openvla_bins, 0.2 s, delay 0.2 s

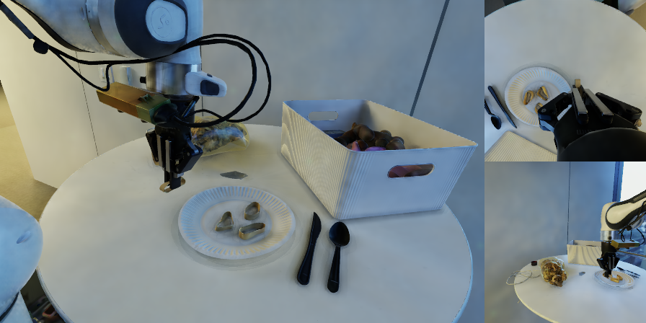R -134 36 524, -10 91 39, -78 -32 54, 12. Camera 346, 4 -90 -44

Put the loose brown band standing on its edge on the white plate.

150 127 132 127 142 135 0
